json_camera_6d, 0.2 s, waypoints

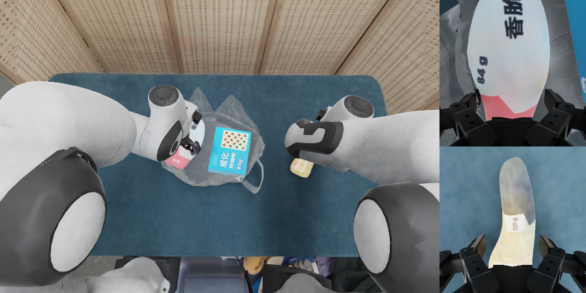R 318 24 874, -1 36 93, 90 41 -15, 71. L -134 2 876, -1 37 93, 88 44 -16, 85. Camera 861, 1 -36 -93
{"right": {"position": [0.318, 0.024, 0.874], "rotation": [0.436, -0.838, 0.328, 0.900, 0.410, -0.148], "gripper": 0.071}, "left": {"position": [-0.134, 0.002, 0.876], "rotation": [0.469, -0.818, 0.334, 0.883, 0.440, -0.164], "gripper": 0.085}}

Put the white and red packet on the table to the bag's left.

{"right": {"position": [0.318, 0.015, 0.844], "rotation": [0.437, -0.836, 0.331, 0.899, 0.410, -0.151], "gripper": 0.071}, "left": {"position": [-0.122, 0.006, 0.877], "rotation": [0.469, -0.819, 0.331, 0.883, 0.440, -0.164], "gripper": 0.085}}
